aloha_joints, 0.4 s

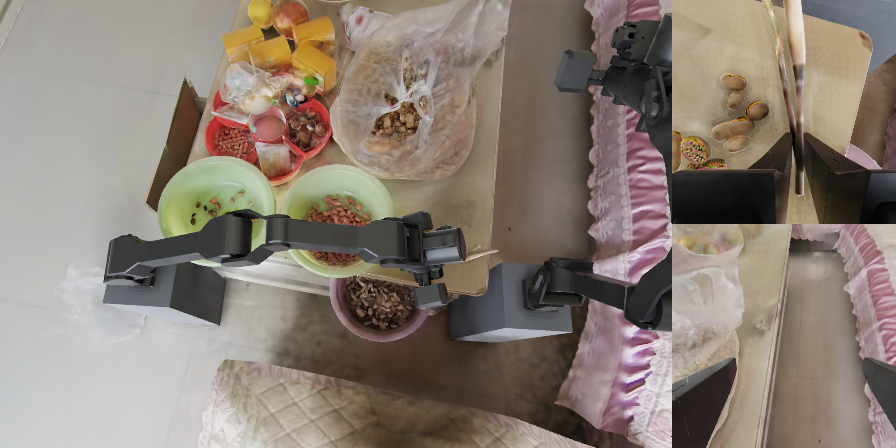R joints 0 70 74 -43 0 1, 358 -423 748, 79 -1 -62, -2 -100 -1, 86. L joints -86 150 131 -41 -4 -7, 52 -197 475, 10 -50 -86, -98 -20 0, 6. Camera -164 9 1386, 30 1 -95, 6 -100 1
[-1.509, 2.613, 2.283, -0.710, -0.069, -0.118, 0.07, -0.007, 1.218, 1.297, -0.743, 0.007, 0.018, 1.00]

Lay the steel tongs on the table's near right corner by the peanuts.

[-1.512, 2.635, 2.297, -0.699, -0.076, -0.113, 0.00, -0.007, 1.218, 1.297, -0.743, 0.007, 0.018, 1.00]
